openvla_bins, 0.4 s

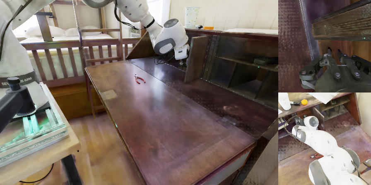R 345 -177 878, 57 45 69, 71 -70 -13, 24. Camera 296, 0 -88 -47

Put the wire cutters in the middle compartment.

128 128 127 128 128 128 72
